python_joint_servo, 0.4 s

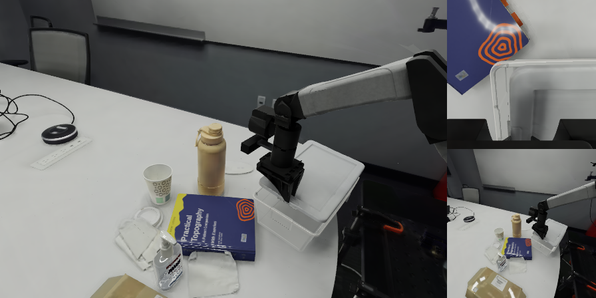R joints -18 134 103 -60 -1 1, 379 -116 152, -1 2 -100, -33 -94 -2, 22. Camera 374 389 619, 30 -76 -57, -92 -40 4
arm.servo_j([-0.308, 2.331, 1.799, -1.053, -0.017, 0.025])
arm.gripper.move(0.022)

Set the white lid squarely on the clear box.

arm.servo_j([-0.307, 2.340, 1.807, -1.061, 0.009, 0.023])
arm.gripper.move(0.000)
